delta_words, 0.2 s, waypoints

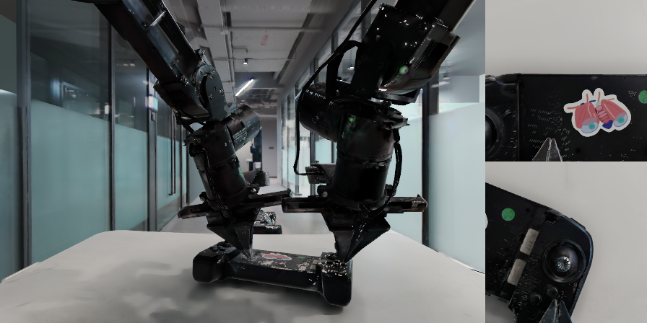R 131 127 394, -1 91 42, 100 -1 3, 0. L 8 140 457, 30 91 29, 92 -19 -35, 0. Camera 182, 0 2 100, 100 0 0

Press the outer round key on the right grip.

R left 1 up 6 away 3 tipnear 1 L left 6 down 9 near 6 tipnear 2 tipleft 2
